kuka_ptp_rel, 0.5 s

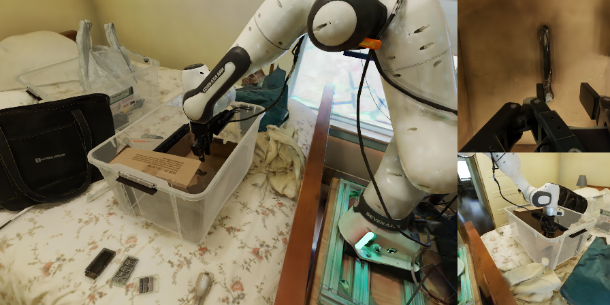R joints 2 35 -7 -110 4 137 -11, 595 -55 120, -10 -1 -99, -7 100 0, 42. Camera 211 571 716, 32 -72 -62, -89 -45 5

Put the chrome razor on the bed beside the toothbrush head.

PTP_REL {A1 -0.50, A2 1.92, A3 0.37, A4 0.24, A5 0.14, A6 1.78, A7 -0.06}
GRIP(42.6)
